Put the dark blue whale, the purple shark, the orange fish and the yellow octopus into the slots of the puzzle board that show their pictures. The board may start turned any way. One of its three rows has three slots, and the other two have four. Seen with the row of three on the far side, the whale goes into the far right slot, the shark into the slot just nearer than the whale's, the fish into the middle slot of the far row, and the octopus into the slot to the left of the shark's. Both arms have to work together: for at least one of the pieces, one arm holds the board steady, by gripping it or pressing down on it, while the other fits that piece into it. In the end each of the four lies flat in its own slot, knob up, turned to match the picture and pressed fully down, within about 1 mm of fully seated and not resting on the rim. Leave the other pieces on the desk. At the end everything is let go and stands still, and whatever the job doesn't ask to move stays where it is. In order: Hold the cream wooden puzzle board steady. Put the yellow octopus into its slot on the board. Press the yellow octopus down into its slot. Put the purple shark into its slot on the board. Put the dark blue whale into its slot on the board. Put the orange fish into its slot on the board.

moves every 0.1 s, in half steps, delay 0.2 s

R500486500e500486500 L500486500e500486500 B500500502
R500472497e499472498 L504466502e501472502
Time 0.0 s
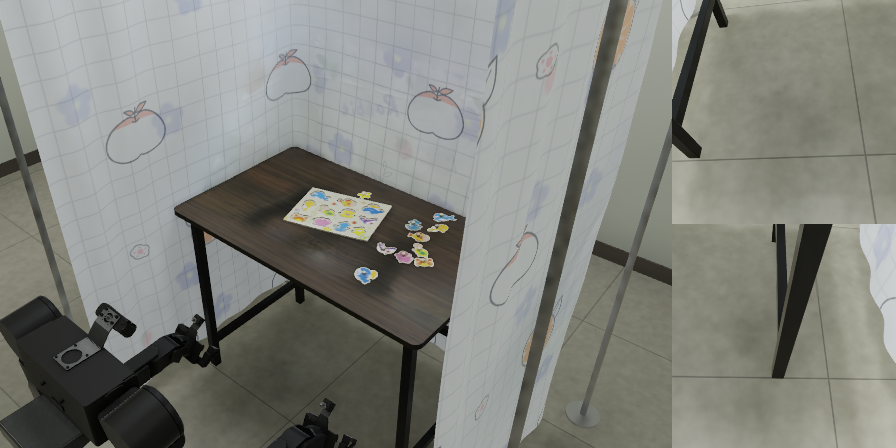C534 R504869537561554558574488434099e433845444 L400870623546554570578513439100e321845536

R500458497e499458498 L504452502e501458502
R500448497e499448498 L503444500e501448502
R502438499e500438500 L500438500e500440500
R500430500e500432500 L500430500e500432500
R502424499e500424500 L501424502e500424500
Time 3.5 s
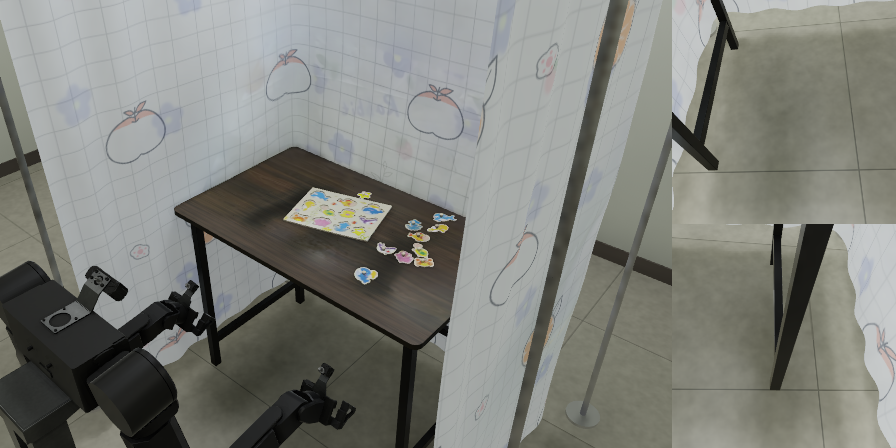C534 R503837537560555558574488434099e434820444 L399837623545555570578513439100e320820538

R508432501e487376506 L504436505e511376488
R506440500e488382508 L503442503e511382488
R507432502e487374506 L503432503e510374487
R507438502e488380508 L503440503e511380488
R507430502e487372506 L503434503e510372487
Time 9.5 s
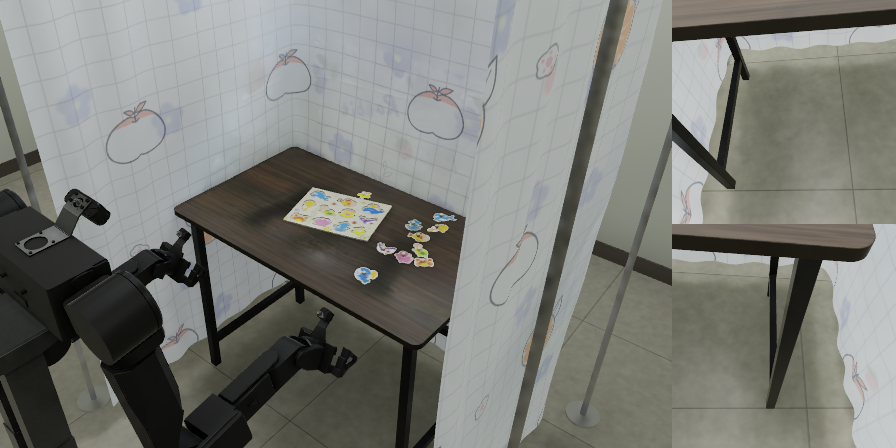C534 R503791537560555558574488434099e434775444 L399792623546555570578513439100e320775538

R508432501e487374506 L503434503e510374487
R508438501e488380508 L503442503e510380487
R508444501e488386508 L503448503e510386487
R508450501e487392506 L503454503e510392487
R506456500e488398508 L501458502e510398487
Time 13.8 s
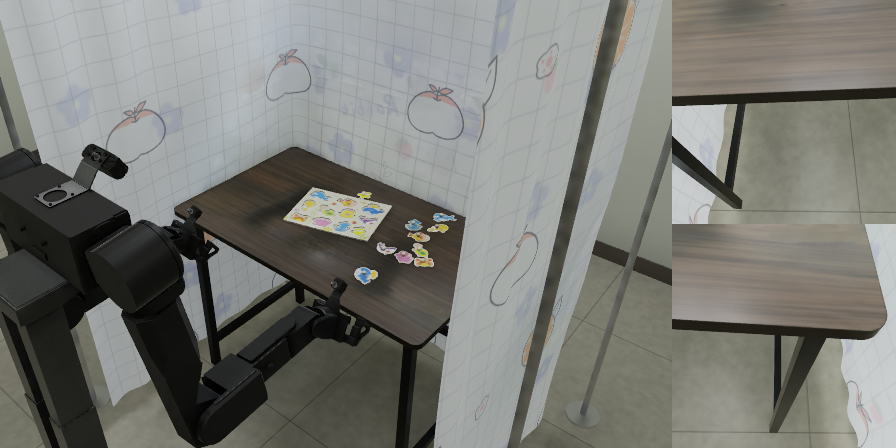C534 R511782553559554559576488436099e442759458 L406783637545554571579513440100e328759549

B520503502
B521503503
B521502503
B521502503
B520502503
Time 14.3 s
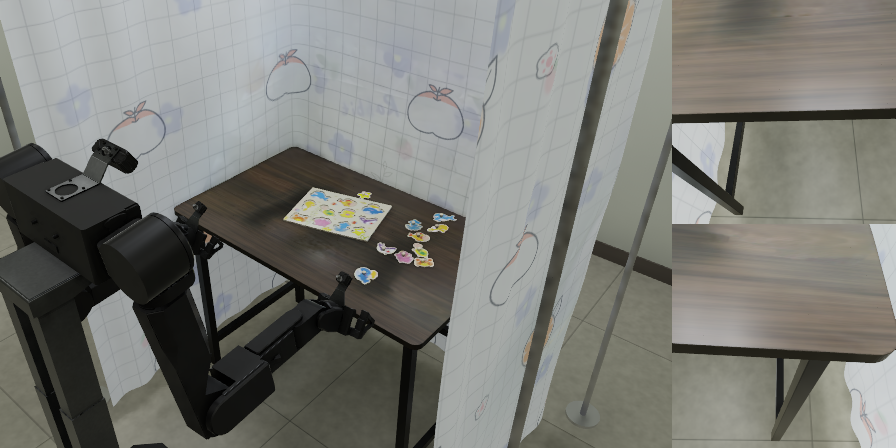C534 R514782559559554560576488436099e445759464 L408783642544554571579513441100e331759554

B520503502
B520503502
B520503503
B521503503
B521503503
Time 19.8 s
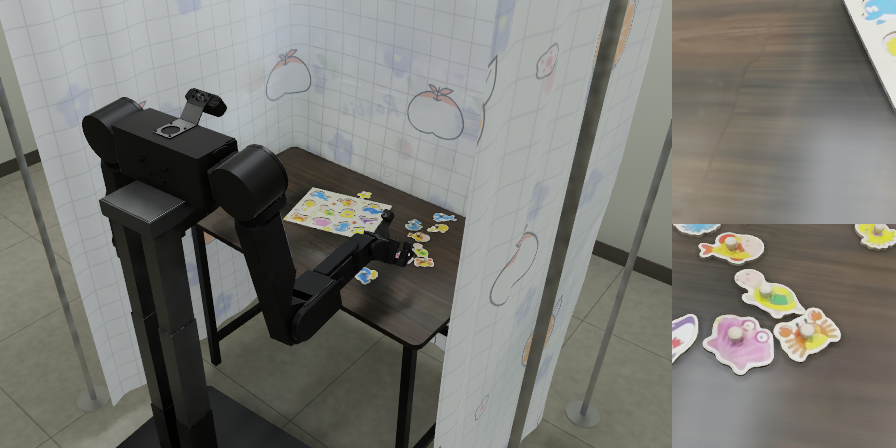C534 R544782627555554564580488442099e481759527 L432783703539554574583513446100e361759609

B520503503
B520503503
B520503502
B520503502
B521503503
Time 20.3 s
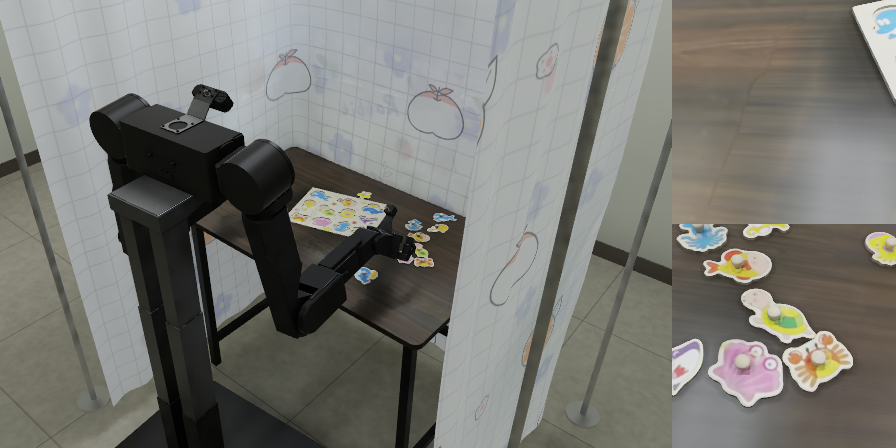C534 R546782633554554564581488442099e484759533 L434783709539554575584513447100e364759614

B521502503
B521502503
B521502503
B520503502
B520503502
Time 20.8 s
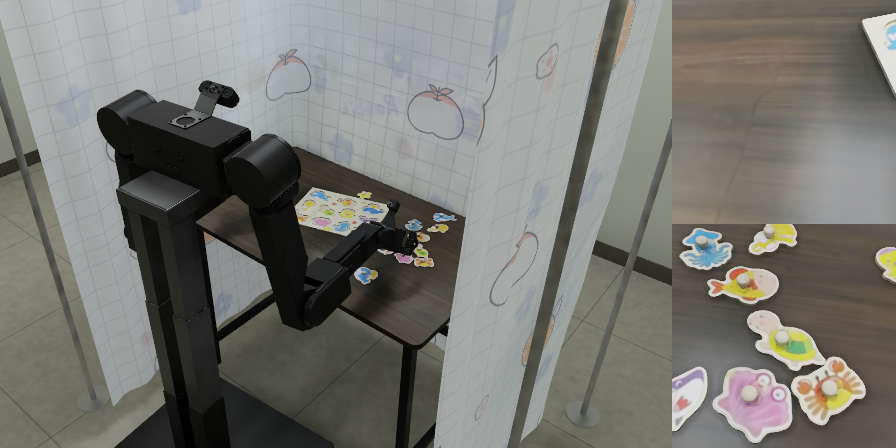C534 R548782640554554564581488443099e487759539 L436783714538554575584513448100e366759620

B520503503
B520503503
B521503503
B521503503
B521503503
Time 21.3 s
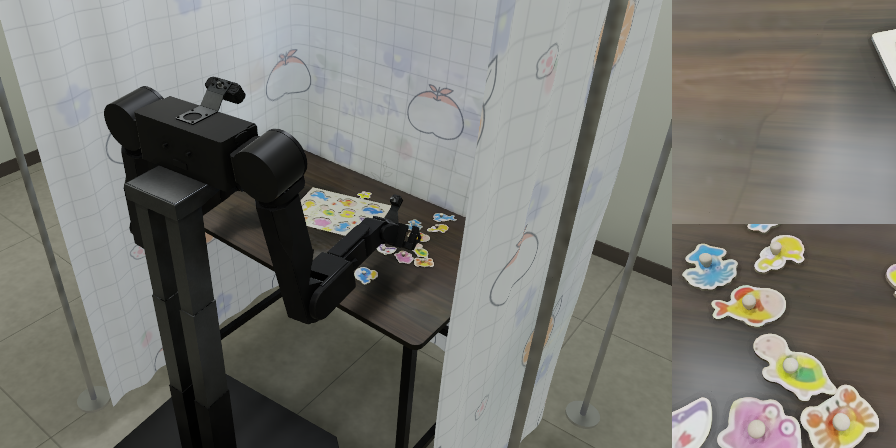C534 R551782646553554565581488443099e490759545 L438783720538554575584513448100e369759625

B521503502
B520503502
B520503503
B520502503
B520502503
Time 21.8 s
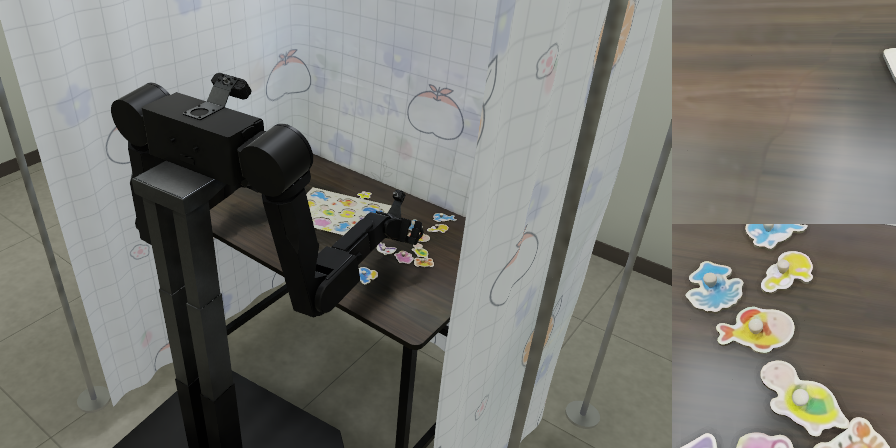C534 R553782652553554565582488444099e493759551 L440783725537554575585513449100e371759630

B521502503
B521503503
B521503502
B521503502
B520503502
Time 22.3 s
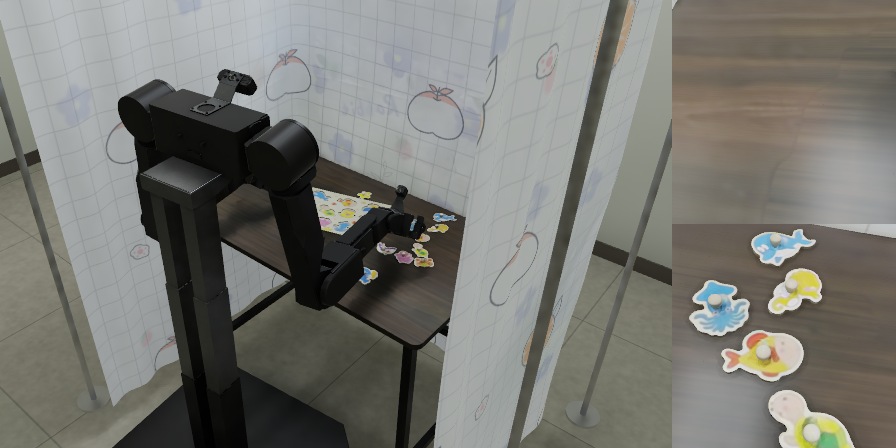C534 R555782659553554565582488444099e496759557 L441783731537554576585513449100e374759635

B520503503
B520503503
B520503503
B521503503
B521503503
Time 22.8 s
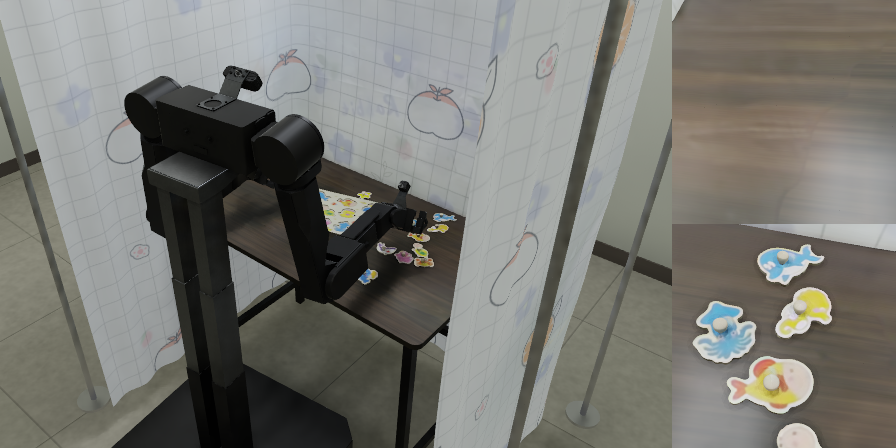C534 R557782665552554566582488445099e499759563 L443783737536554576585513450100e376759640

B521502503
B521502502
B520502502
B520503503
B520503503
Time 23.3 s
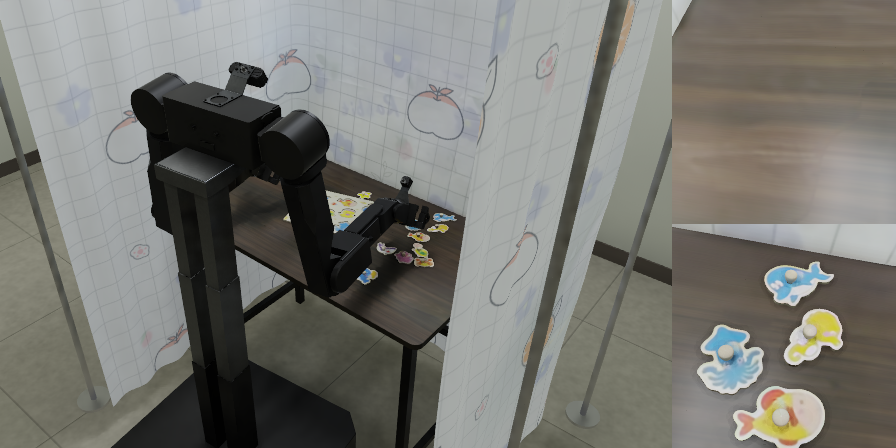C534 R560782672552554566583488445099e502759569 L445783742536554576586513450100e378759646

B520503503
B520503503
B521503503
B521503502
B521503502
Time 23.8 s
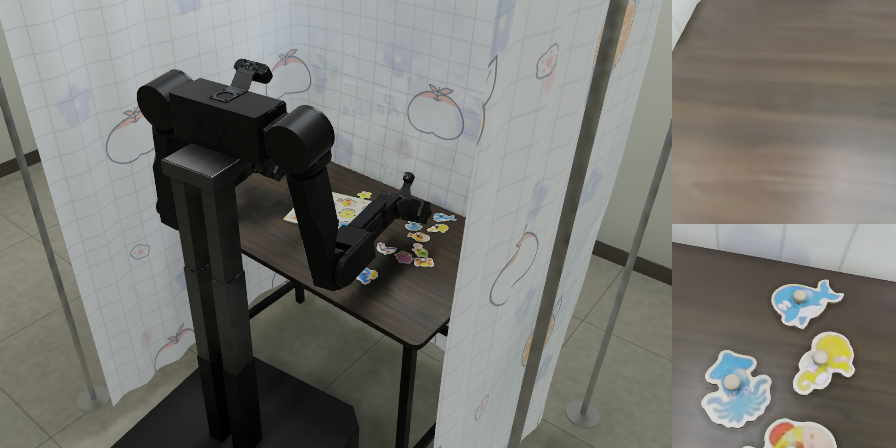C534 R562782678551554566583488446099e505759575 L446783748535554576586513451100e381759651

B521503503
B520502503
B520502503
B520502503
B520503503
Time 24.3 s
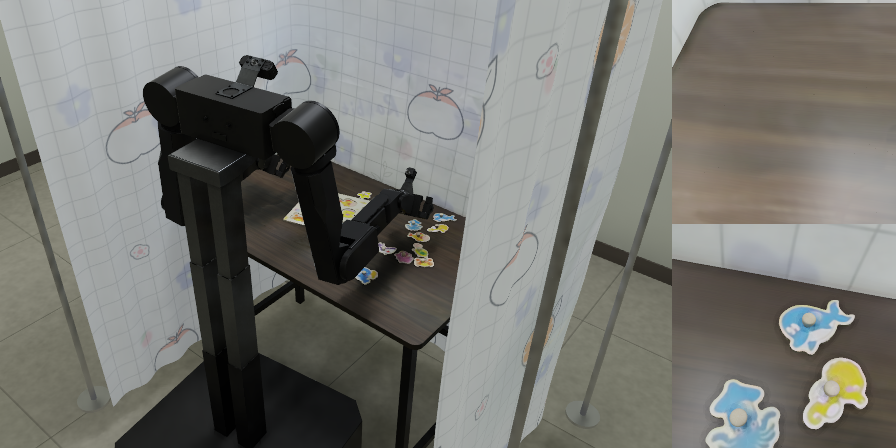C534 R564782685551554567583488446099e507759581 L448783754535554577586513451100e383759656

B521503502
B521503502
B516502502
B511502501
B506501501
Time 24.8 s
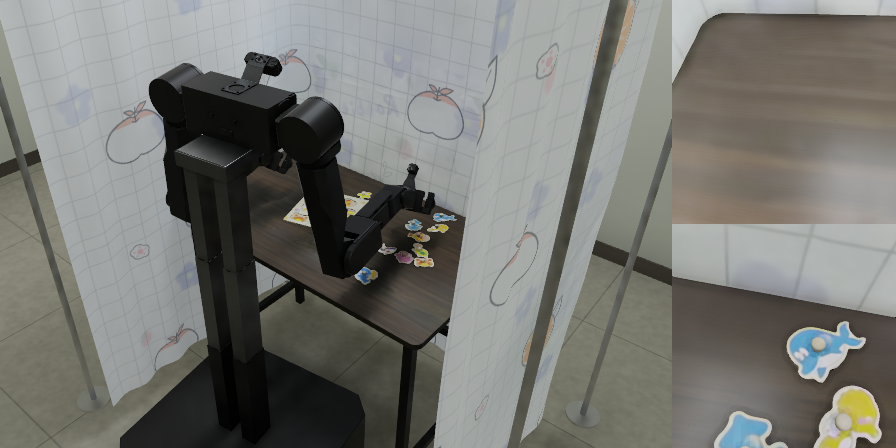C534 R566782691551554567584488447099e510759587 L450783759535554577587513452100e385759661

hold
hold
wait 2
R519504486 L508500479
R540508473497500502500 L516500457498504501500
R569518448481500514488 L532500426494514501500
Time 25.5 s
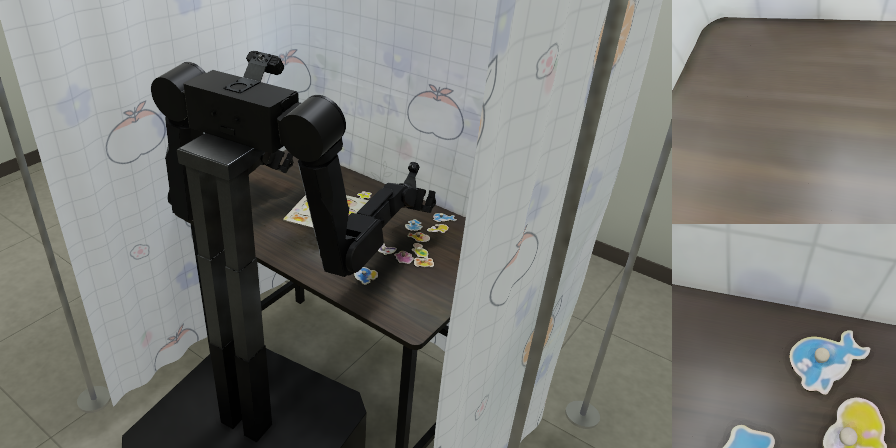C534 R566781693550554568584488447099e512759589 L450783761534554577587513452100e385759662

R589524431467502523488 L549498404492520498500
R606516433457502526475 L555492391489528497491
R606508440453500534482 L556492384487532498491
R606508440448500534473 L552488386487534501489
R606516433444502534484 L551490384485536502494
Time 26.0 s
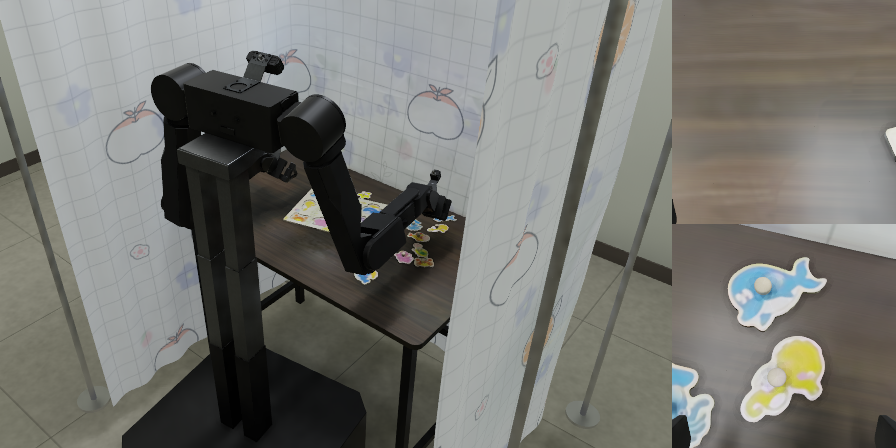C534 R579787680534578552588493453072e525753587 L457784743544561567579511439093e382760655

R599522435448502534492 L550488387488538503493
R591526437452502532500 L546492387488536503500
R572534445460502527500 L537510400490532504500
R559538450467504523500 L534526409491528505500
R534540460477504516500 L519548439493522507500
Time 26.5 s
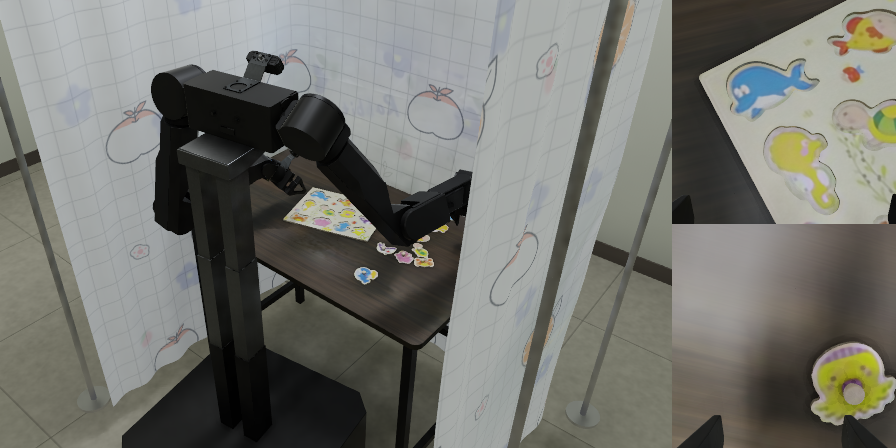C534 R601790667509599514590498457049e548738597 L469784715559569542556503417081e379760649

R520538471486504508500 L509562464493516507500
R508526479493502504500 L494564487495508508500
R506512482495502503500 L492552495496504505500
R507498493 L495530496
R509494495 L496516498
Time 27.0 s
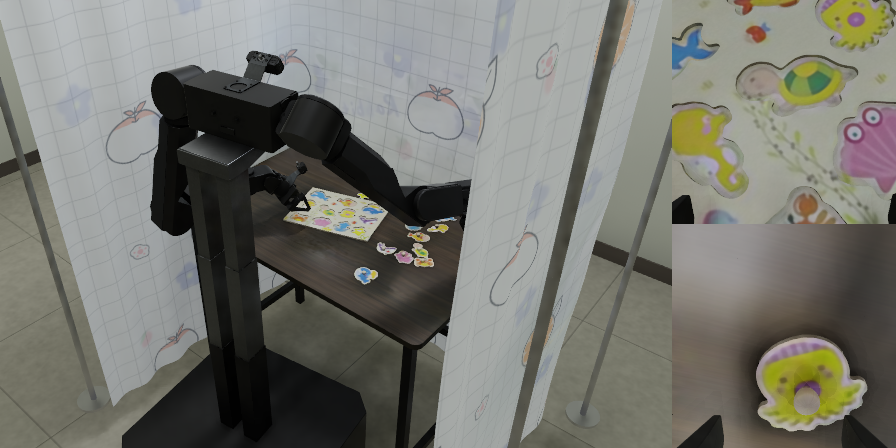C534 R606798662499600502590502457049e556729604 L474794704562572530544500410081e377759648

R509494495 L497506499
R510492496 L497504499
R510494496 L497504499
R507496496 L497504499
R501500495 L498504501
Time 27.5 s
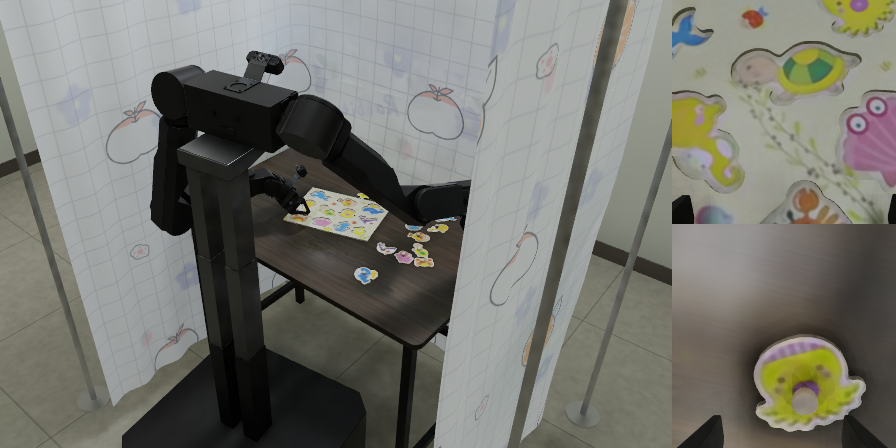C534 R606798662499600502590502456049e556729604 L473796704562573530544499410081e377759648

R500500496
hold
hold
hold
hold
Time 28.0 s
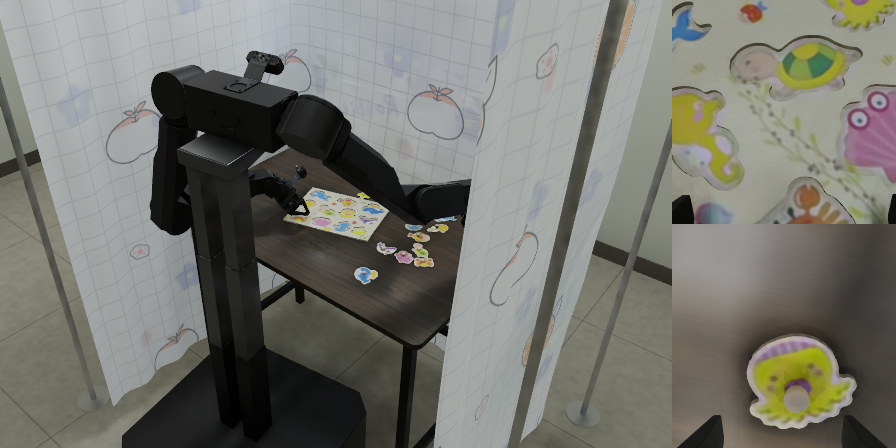C534 R607797661499600502590501456049e556729604 L473797704562573529543500410081e377759649

R502512492 L499514498
R503520486 L496526498501502502500
R502526480496500500500 L492534495
R501516486 L493522497
R498514497 L497514499
R499512503 L500508500
R498514501 L498510501
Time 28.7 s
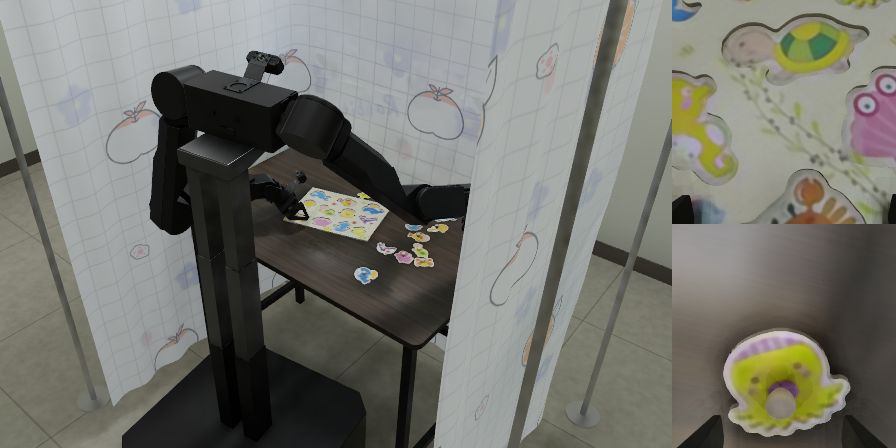C534 R608801659500600500590500457049e557728604 L473801704562573529542500409081e377759649

R499512505 L500508500
R496508509 L500506500
R496502512 L499506498
R494500513 L496508498
R495498515 L496506498
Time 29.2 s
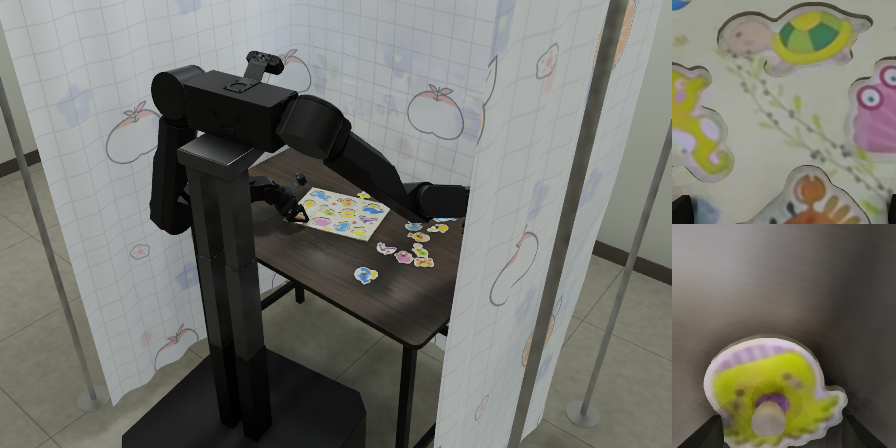C534 R608804657500600499590500456049e557727605 L472803703562573529542500409081e377759649

R495498515 L496506498
R495498515 L495506496
R496498512 L495506496
R494500509 L495506496
R493502507 L495506496
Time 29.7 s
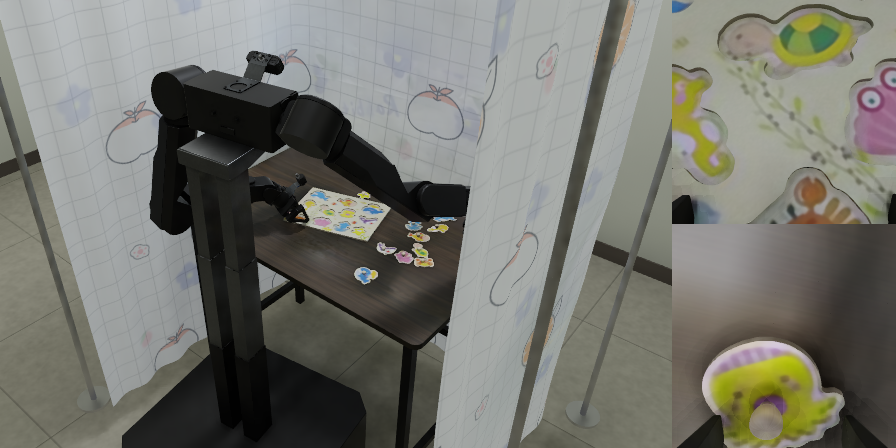C534 R609804657500600500590500456049e558727606 L473803704562573529542500409081e377759649

R493502507 L496506498
R494502506 L497504499
L497504499
hold
hold
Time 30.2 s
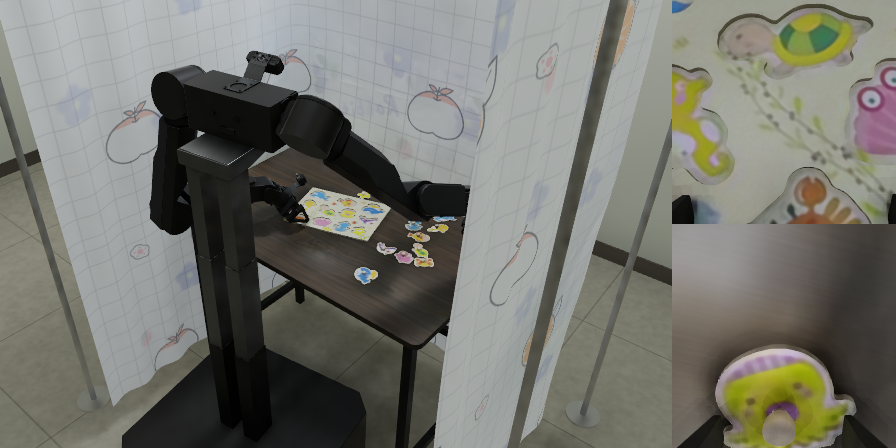C534 R608804659500600500590500457049e557727606 L473803704562573529542500409081e377759649

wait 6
R502498499500500500460
R502498499500500500460
R502498499500500500464
R500496500500500500485
R500498500500500500491
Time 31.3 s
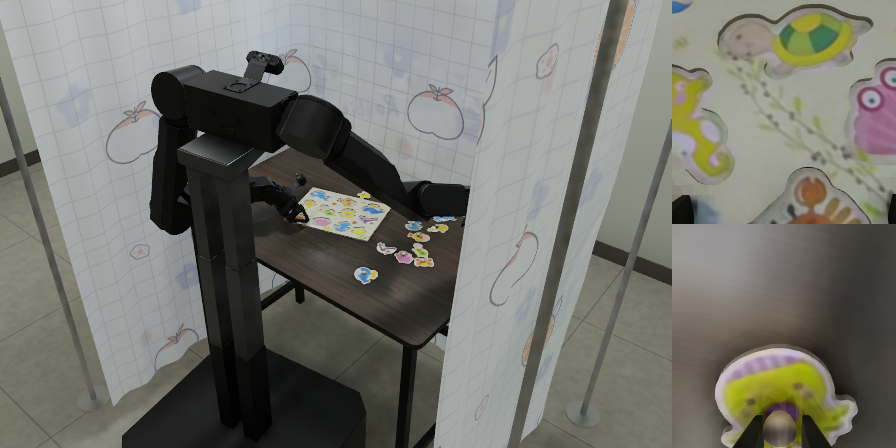C534 R608804658500600500590500456013e557727606 L473803704562573529542500409081e377759649

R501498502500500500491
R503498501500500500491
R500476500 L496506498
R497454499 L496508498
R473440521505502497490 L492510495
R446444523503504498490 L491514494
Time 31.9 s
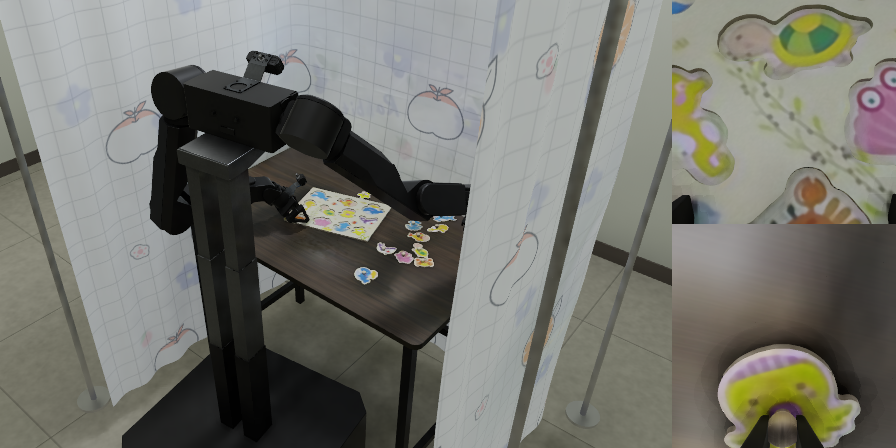C534 R607802658498600497590500457010e556728606 L473803704562572529542501409081e377759649

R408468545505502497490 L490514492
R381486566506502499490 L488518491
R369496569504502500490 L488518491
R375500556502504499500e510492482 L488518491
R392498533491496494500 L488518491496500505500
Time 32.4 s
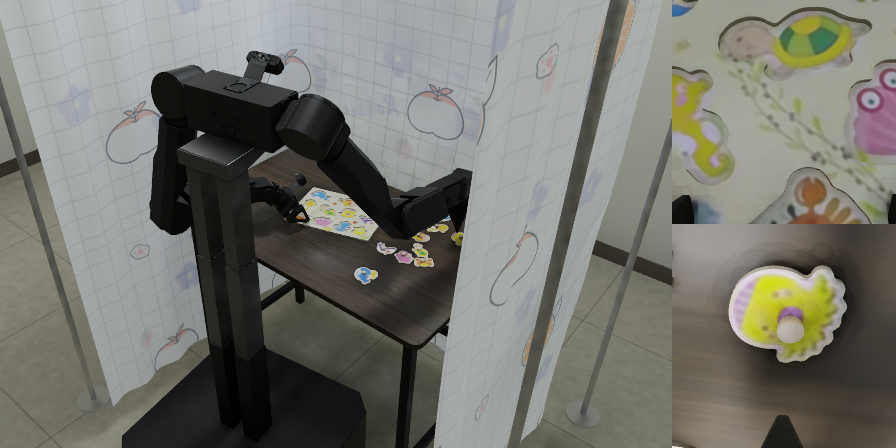C534 R589793668497600498586502449000e548738602 L473803704563571530542501409081e377759649

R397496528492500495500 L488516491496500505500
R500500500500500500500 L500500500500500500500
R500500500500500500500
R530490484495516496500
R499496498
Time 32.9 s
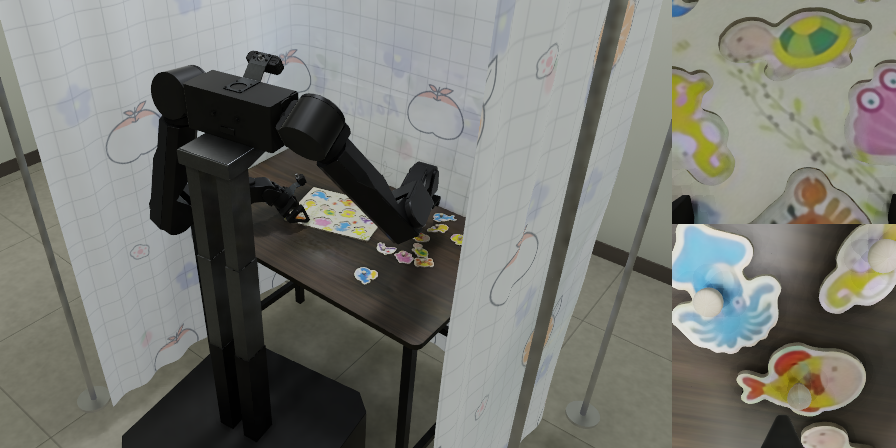C534 R566795678496600496586501449000e549737604 L473803704564571530542501409081e376759649

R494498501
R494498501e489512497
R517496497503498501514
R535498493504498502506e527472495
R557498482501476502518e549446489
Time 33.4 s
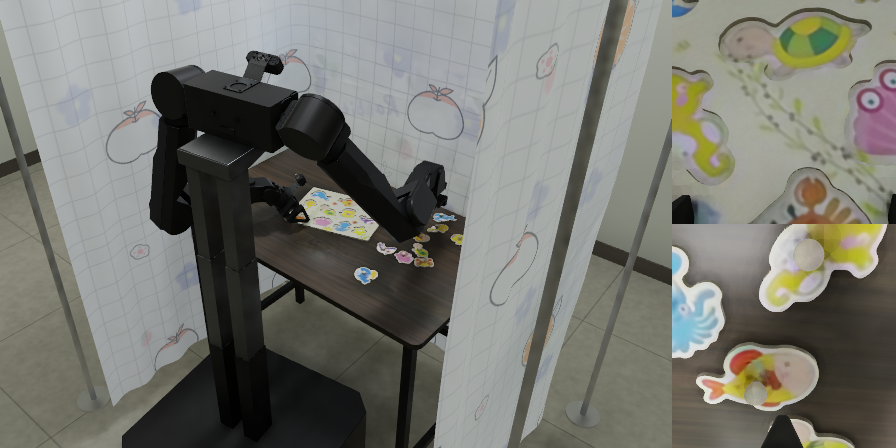C534 R570793677498600495584499446001e551735603 L473803704564571530542501409081e376759649

R591492465497454490512
R593490464499446494532
R582496466500438496524
R576502468498440497522
R581502465498446497510e540430523
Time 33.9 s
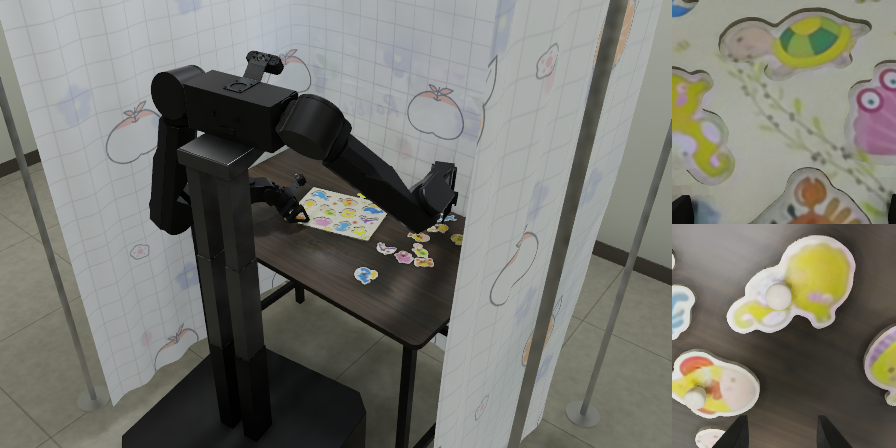C534 R580792677498600500599502483034e559725603 L473803704564571530542501409081e376759649

R579506464497458495506e530438531
R576508459492468495500
R551520464495484499500
R536526474493498497500
R510520485
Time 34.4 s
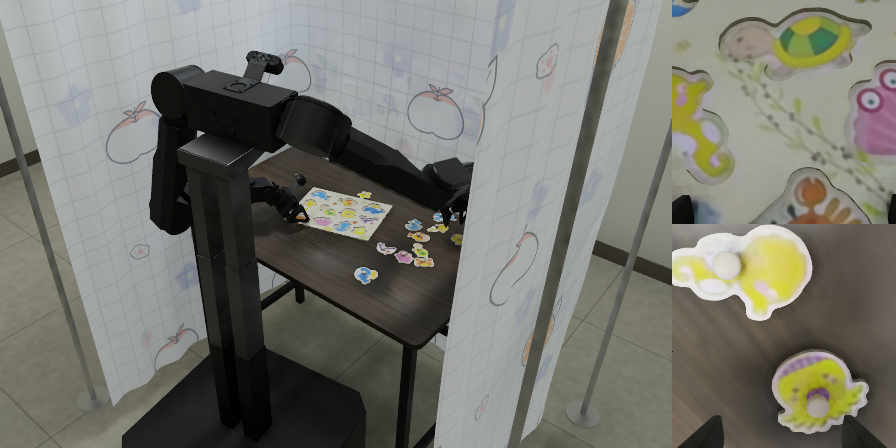C534 R592794674498600504596501529049e566713610 L473803704564571530542501409081e376759649

R500510496
hold
R503498498
R502498496
hold
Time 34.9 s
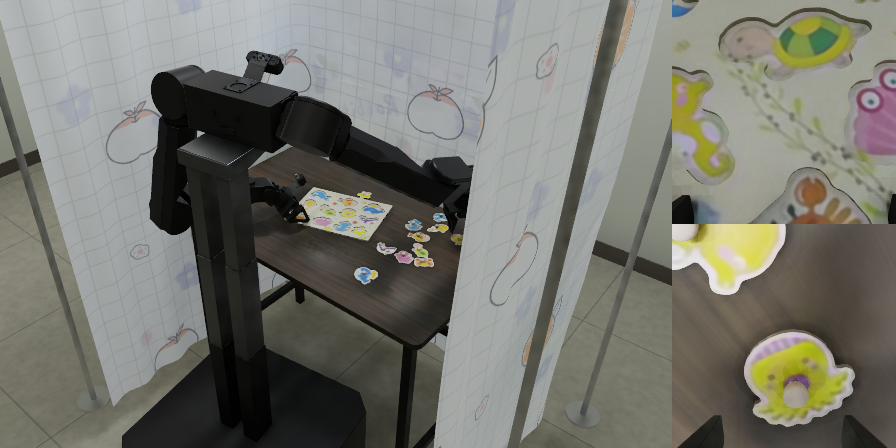C534 R595797672499600502596501529049e566711613 L473803704564571530542501409081e376759649

R505510497
R509520495
R508524493
R505516492
R503512493
R502512496
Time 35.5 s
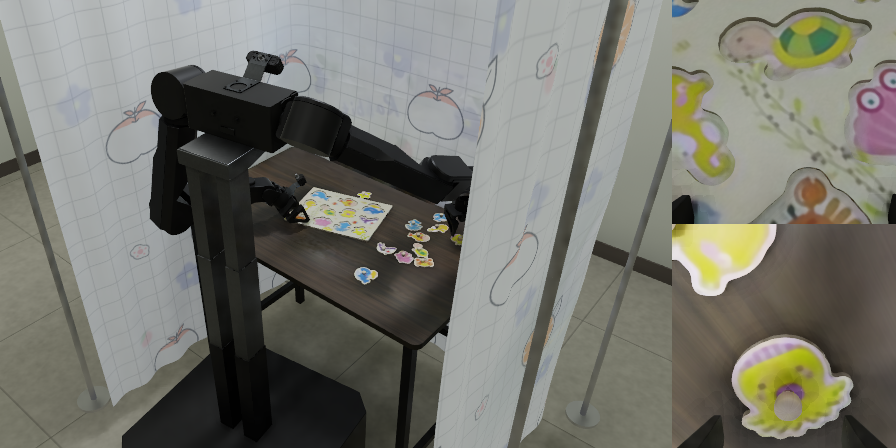C534 R596800671499600502595500530049e565711616 L473803704564571530542501409081e376759649

R500516500
R498516501
R499512498
R501506495
R504502495
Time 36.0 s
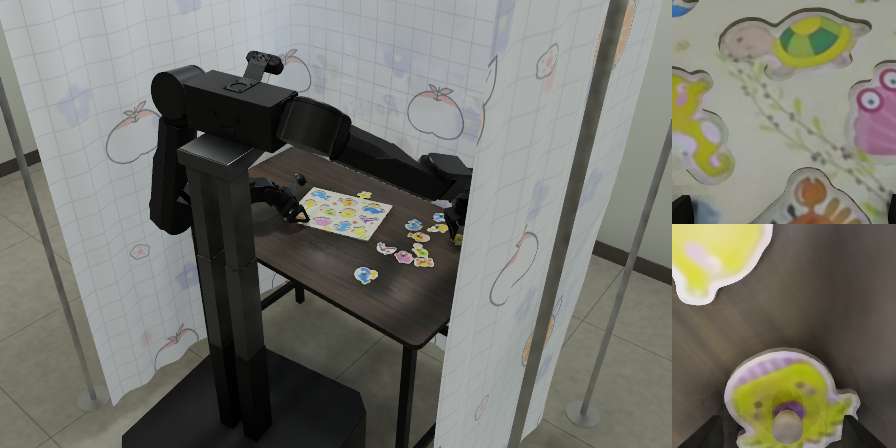C534 R596803671499600502596500530049e564711619 L473803704564571530542501409081e376759649

hold
hold
hold
hold
hold
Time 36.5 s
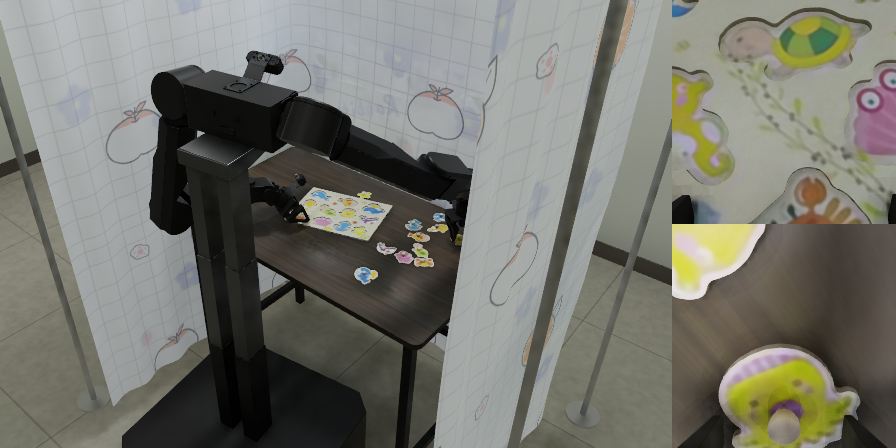C534 R597804671499600501596500529049e564711620 L473803704564571530542501409081e376759649

hold
R500500500498500501460
R500500500498500501460
R499498503500500500465
R500498500500500500485
R499500498500500500490
R500500496500500500490
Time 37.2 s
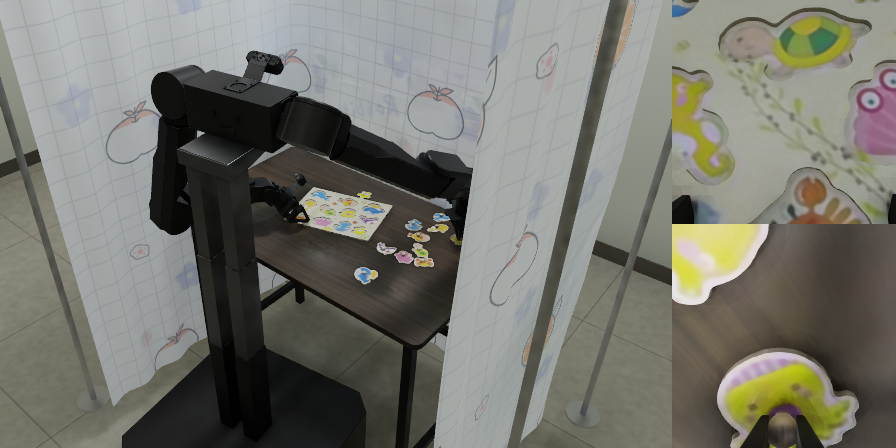C534 R597804671499600500596501529011e563711622 L473803704564571530542501409081e376759649

R500500496500500500490
R497476499 L496504498
R499454498500504500490 L495506496
R470444509504512500490 L492510495
R441448515502518499490 L491514494
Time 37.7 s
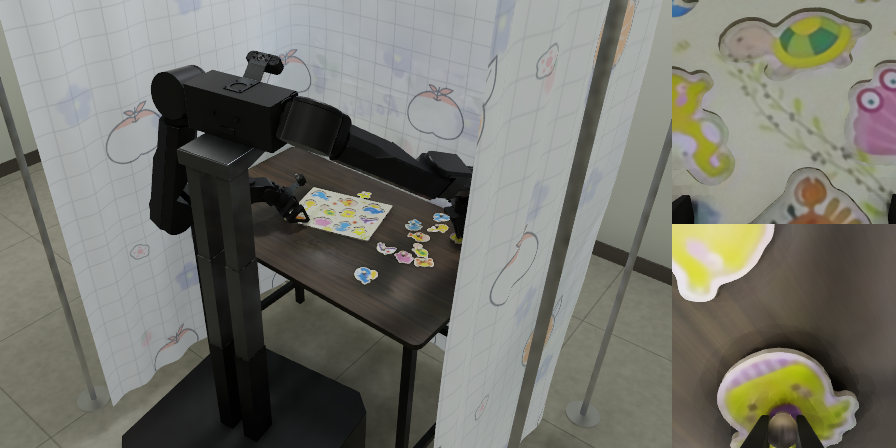C534 R596801671500600498596501529011e564712619 L473803704564571530542501409081e376759649

R391472533503520501490 L488516491
R374484551503526501490 L487520489
R359494558504526502490 L487520489
R351500563505528504490 L487520489
R350500558503532505490 L487520489
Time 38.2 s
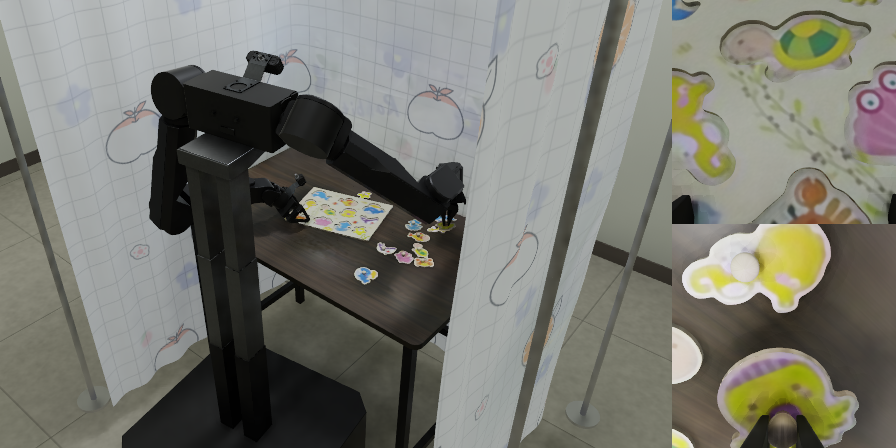C534 R582792675503600494600497501011e562721605 L473803704565570531542501409081e376759649

R362500551502534503490e455546534 L487520489
R366500549500534504490e457534545 L487520489
R367498543497532502490 L487520489
R361498552499534503490 L487520489
R360498550498532504490e469494584 L487520489
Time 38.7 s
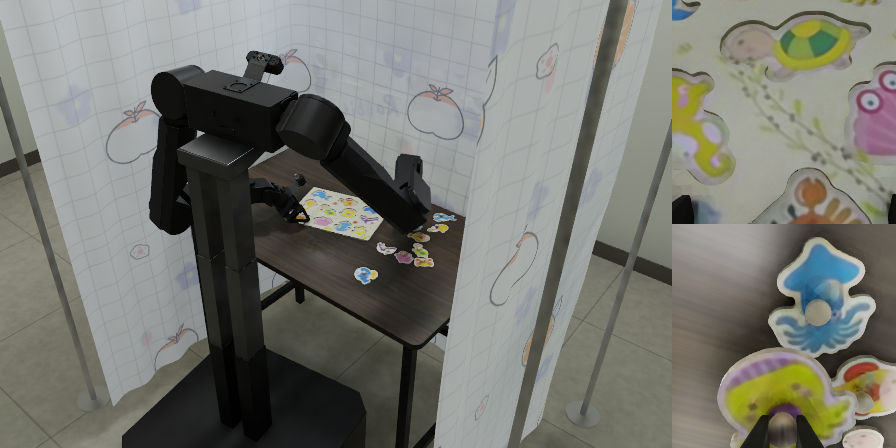C534 R552792687500600493593498464011e551732613 L473803704565569531542501409081e376759649

R370492551498530504490e467488592 L487520489
R382482560500530500490 L487520489
R392490549499522503490 L487520489
R408502537498514504490 L487520489
R446510526497514499490 L487520489
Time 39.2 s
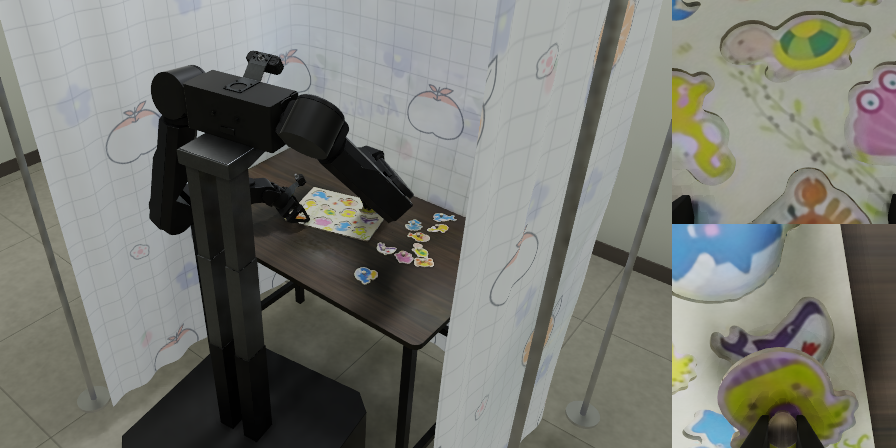C534 R521792697495600491576498435011e541733631 L473803704565569531542501409081e376759649

R462512526496514498490e474486549 L487520489
R466516525497512499490e477482547 L487520489
R477514528498508497490 L487520489
R486520520497508499490 L487520489
R489524513497506502490 L487520489
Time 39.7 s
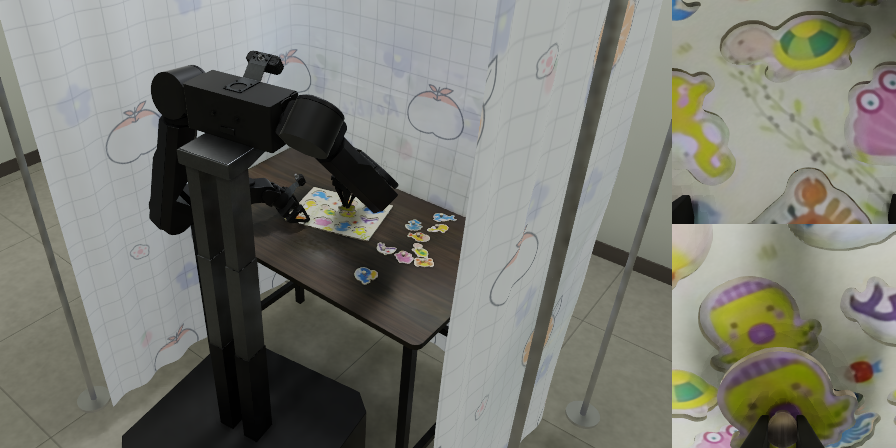C534 R508795703494599491569497427011e532733642 L473803704565569531542501409081e376759649

R498520508497506502490e496490516 L487520489
R499520503498504504490e502486515 L487520489
R510506505 L487520489
R510496505 L487518489
R507498500 L487520489
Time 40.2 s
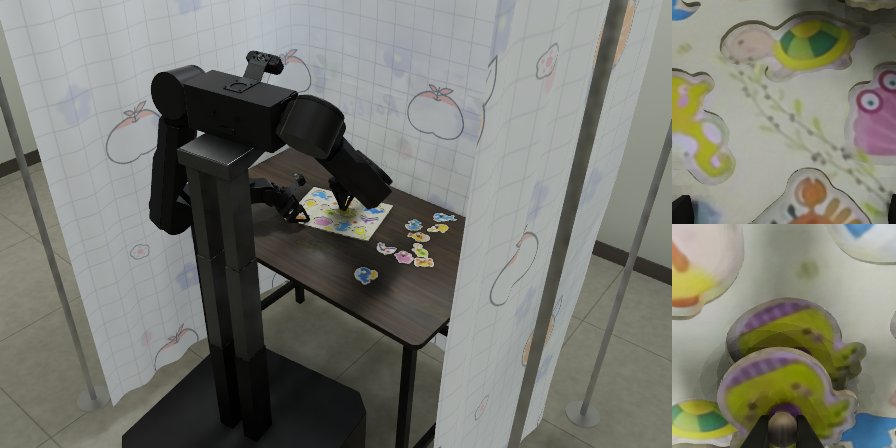C534 R506800706493599491566498425011e529733645 L473803704565569531542501409081e376759649

R507500500 L487520489
R507500500 L487520489
R507500500 L487520489
R504498500 L487520489
L487520489
L487520489
L487520489
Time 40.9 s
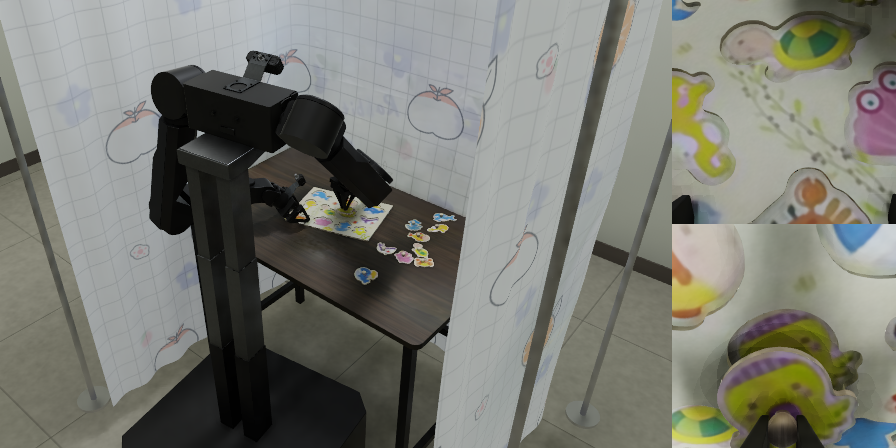C534 R506799707493599491566498425011e529732646 L473803704565569531542501409081e376759649

L487520489
L487520489
L487520489
R507502500 L485520490
R512506500 L487520489
R516508500 L487520489
R513504499 L487520489
R509502499 L487520489
R507506500e506488506 L487520489
R505512501e504490507 L487520489
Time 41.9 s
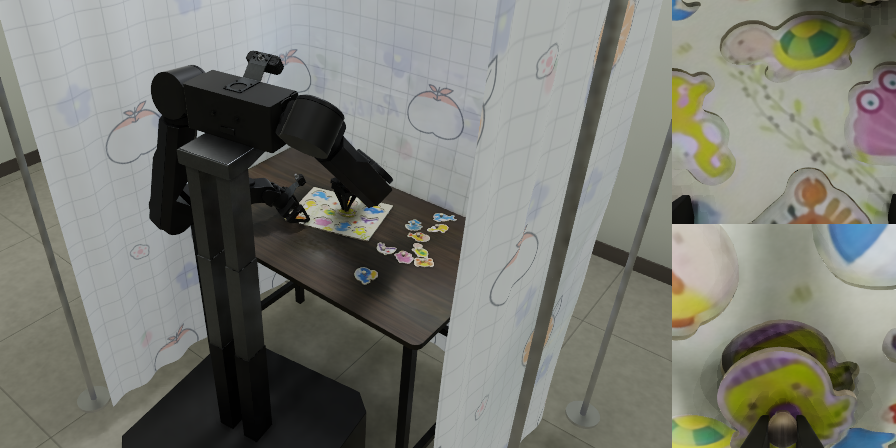C534 R507801707493599490567497426011e529732646 L473803704565569531542501409081e376759649

R514508501 L487520489
R512506497 L487520489
R505504497 L485520490
R503502498 L487520489
R505502497 L487520489
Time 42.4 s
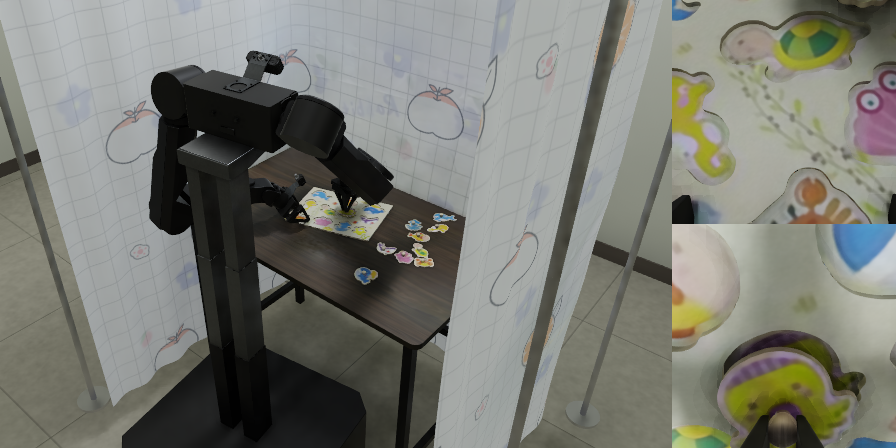C534 R507802707492599491566498425011e530731647 L473803704565569531542501409081e376759649

R503502498 L487520489
R503502498 L487520489
R502502496 L487520489
R502502496 L487520489
L487520489
L487520489
L487520489
L487520489
L487520489
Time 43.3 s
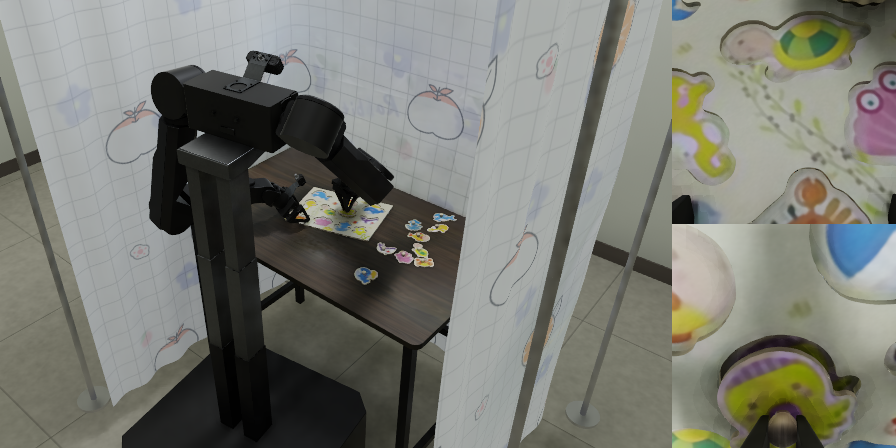C534 R508802707492599491566498425011e530731647 L473803704565569531542501409081e376759649

L487520489
R500502500 L487520489
R502504496 L487520489
R504502500 L487520489
R506502506 L487520489
R504500507 L487520489
R500500504 L487520489
L487520489
